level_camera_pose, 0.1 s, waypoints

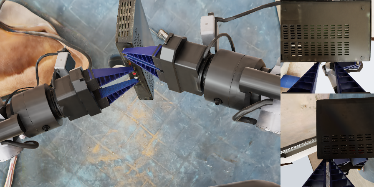R -20 772 228, -84 36 41, 22 91 -36, 9. L -18 839 203, 92 -7 39, -22 -91 35, 37. Camera 1051, 0 98 20, 100 0 0
R495693307416536541522591464009 L495710301592493539478409535037

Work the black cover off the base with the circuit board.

R495693307416537541522590463031 L495710301592493538478409535000
